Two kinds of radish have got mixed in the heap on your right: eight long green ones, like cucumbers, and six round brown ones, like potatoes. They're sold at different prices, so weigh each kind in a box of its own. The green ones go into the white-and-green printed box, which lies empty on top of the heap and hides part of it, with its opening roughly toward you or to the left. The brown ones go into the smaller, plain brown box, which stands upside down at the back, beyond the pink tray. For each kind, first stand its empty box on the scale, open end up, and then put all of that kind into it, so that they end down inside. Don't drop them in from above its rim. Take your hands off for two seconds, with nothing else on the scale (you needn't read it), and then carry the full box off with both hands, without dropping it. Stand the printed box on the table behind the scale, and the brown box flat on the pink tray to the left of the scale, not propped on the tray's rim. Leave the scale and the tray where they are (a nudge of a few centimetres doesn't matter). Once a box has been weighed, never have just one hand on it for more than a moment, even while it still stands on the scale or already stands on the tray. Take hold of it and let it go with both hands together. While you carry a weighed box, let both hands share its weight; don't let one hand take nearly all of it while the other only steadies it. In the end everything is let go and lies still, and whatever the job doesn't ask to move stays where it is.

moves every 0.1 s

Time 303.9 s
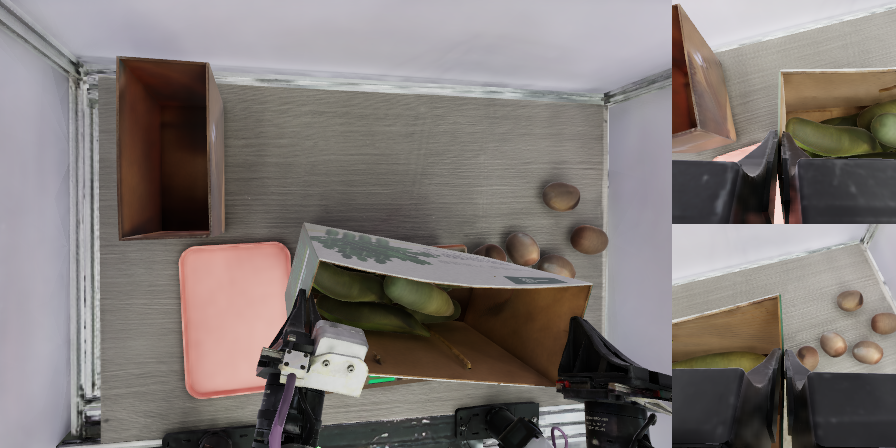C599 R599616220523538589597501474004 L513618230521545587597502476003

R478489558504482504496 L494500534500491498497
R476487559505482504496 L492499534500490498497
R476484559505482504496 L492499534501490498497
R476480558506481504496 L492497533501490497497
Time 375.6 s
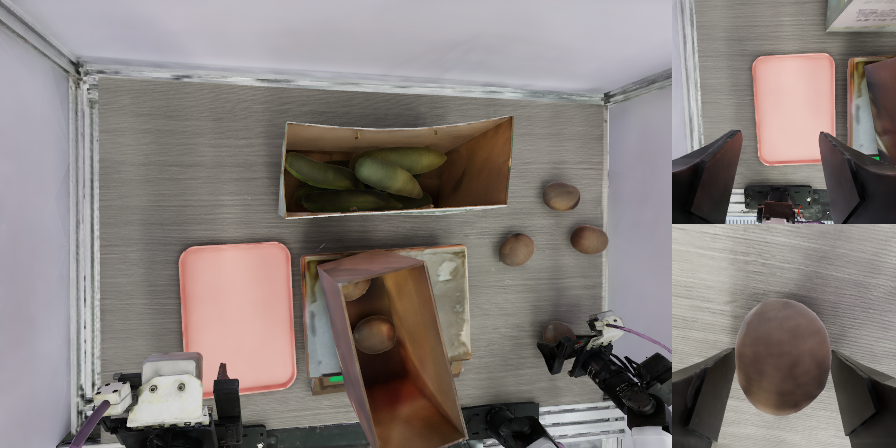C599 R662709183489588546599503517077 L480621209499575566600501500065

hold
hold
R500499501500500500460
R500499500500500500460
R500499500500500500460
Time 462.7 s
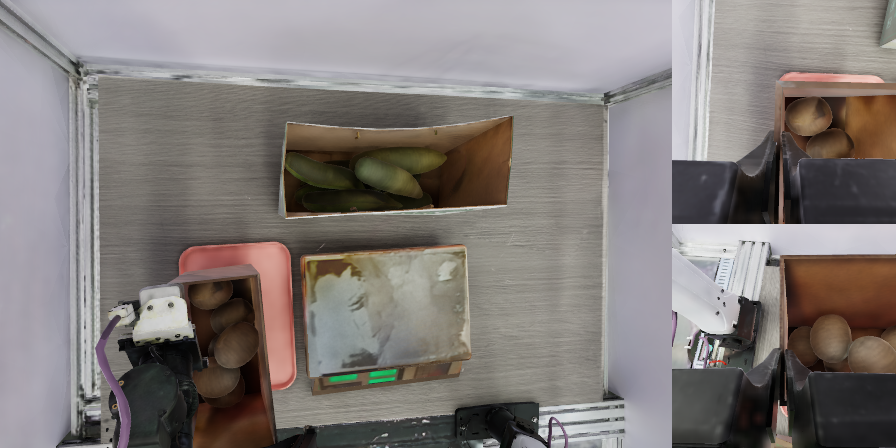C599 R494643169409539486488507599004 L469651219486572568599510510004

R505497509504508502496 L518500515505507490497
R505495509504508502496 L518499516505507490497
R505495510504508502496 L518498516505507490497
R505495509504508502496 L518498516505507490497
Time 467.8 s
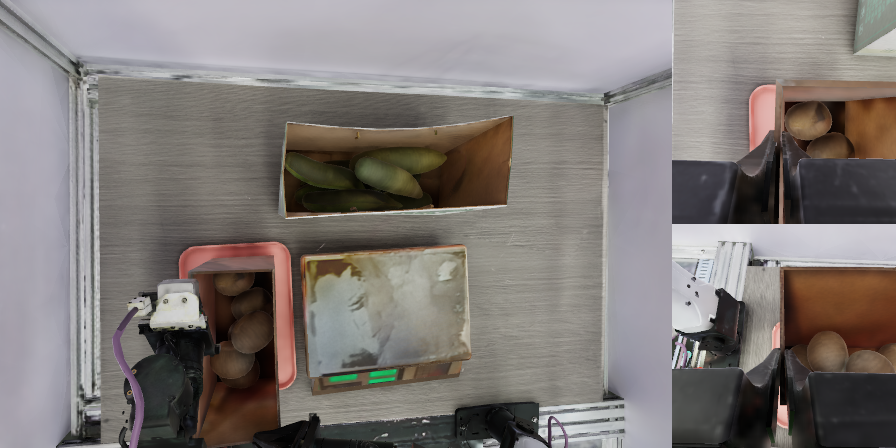C599 R495652170406533495495501600004 L474661222498567574600499504004

R500504499499500497540 L499501498498500501540
R500490500500500500540 L500494500500500500540
R501490500500500500535 L500495499499500500535
R502489503 L502502492495501499505
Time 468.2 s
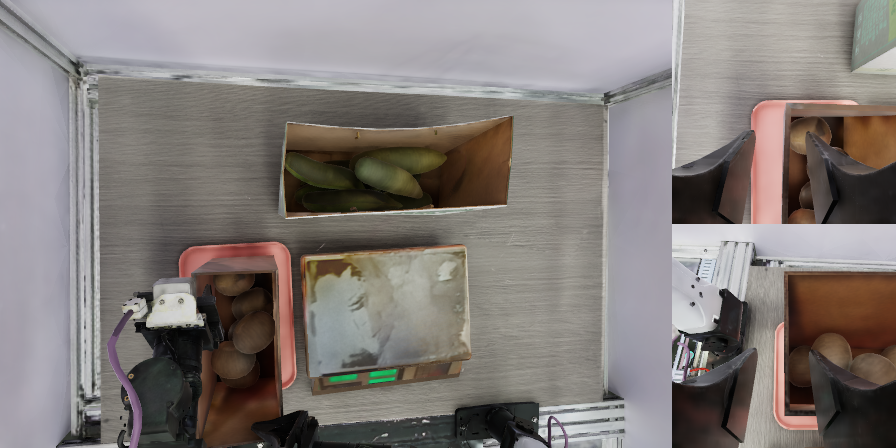C599 R495652168406533495495501600044 L474658226497562579600499504043

R505478504500500499500 L502494483490501499500
R507467503499500498500 L502485477487501499500
R521452502499499497500 L502468463484501500500
R534443502499499497500 L503463448481501500500
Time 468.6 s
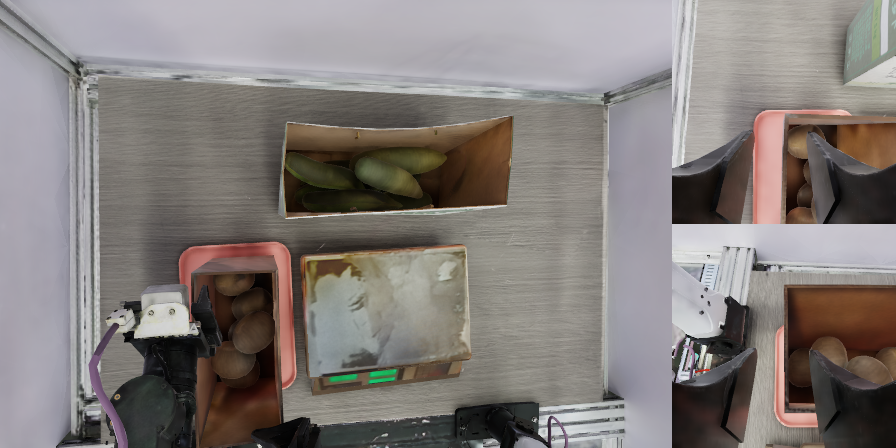C599 R495646168406534495495501600044 L474645226497558581600499505045

R548445504500500499500 L503463441483501500500
R558441505501500502500 L503465440486502500500
R548450508502500504500 L503489449485502500500
R533465506502500503500 L503506457484502500500
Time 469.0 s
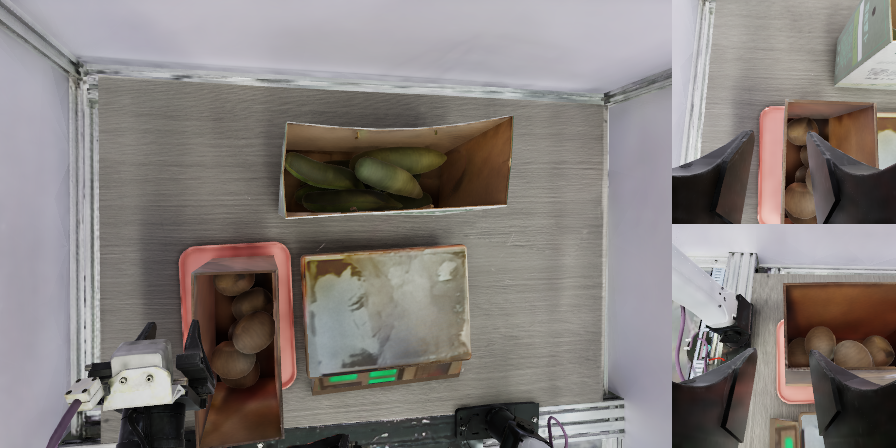C599 R507631169405531497497501600044 L474628219496555583600499505045

R517485502 L503520465483502499500
R509499502500498497500 L503523471483502500500
R508499503500498497500 L503520474485502500500
R507498504 L503519475486502500500
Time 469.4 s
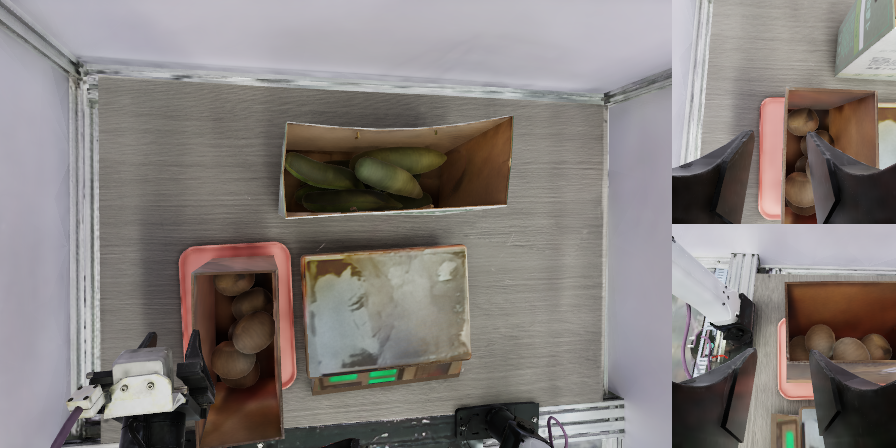C599 R509631168406533496496502600044 L474629216496559581600499505045

R505495504 L503517477487502500500
R503493504 L502516480488502500500
R501493503 L502514482489502500500
R500497501 L502514486491501500500
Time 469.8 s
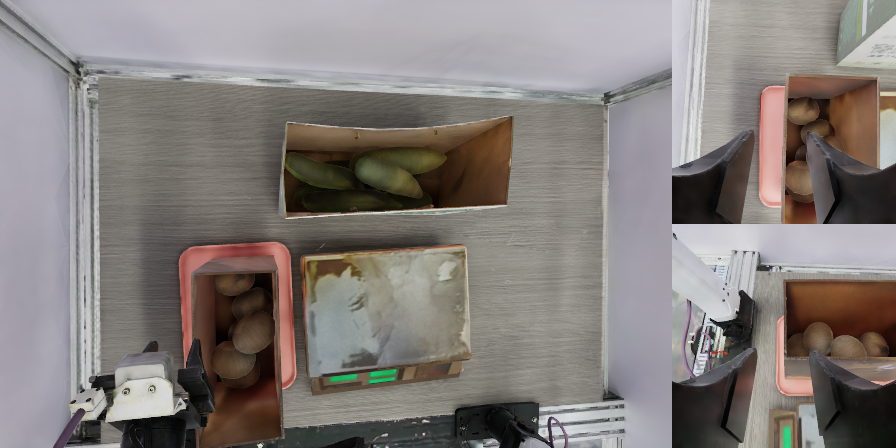C599 R510629169406533495495501600044 L474630213496563578600499505045

L501513489492501500500
L501511493494501500500
L501508496496501500500
L501504499
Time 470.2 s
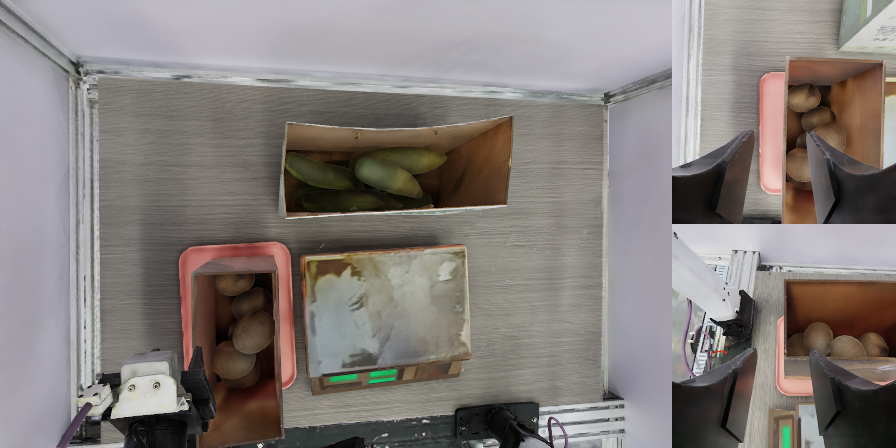C599 R510629169406533495495501600044 L474632210497567574600500505045

L501502501
hold
hold
hold
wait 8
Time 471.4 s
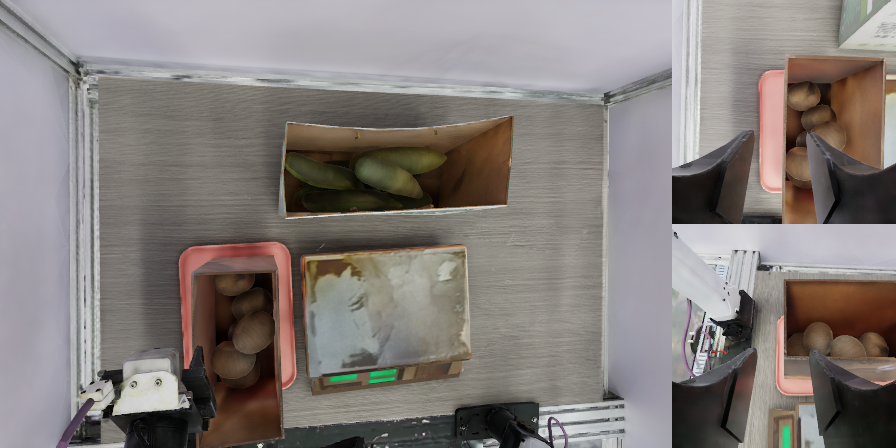C599 R510629169406533495495501600044 L474633210497567574600500504045

hold
hold
hold
hold
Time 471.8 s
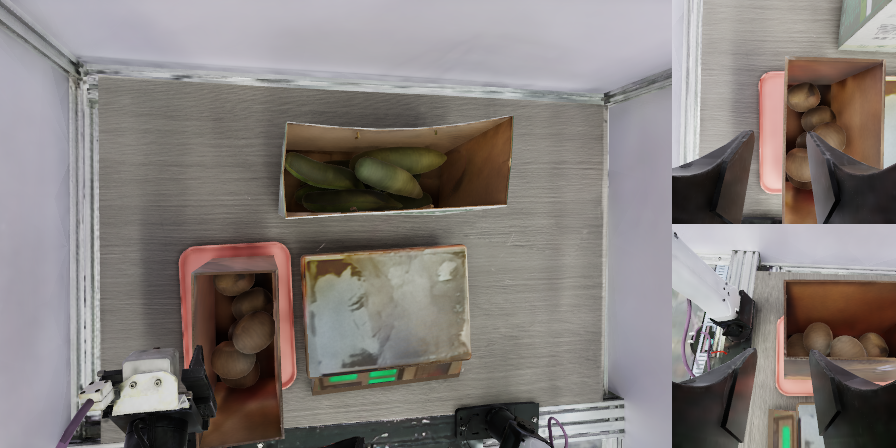C599 R510629169406533495495501600044 L474633211497567574600500504045

done
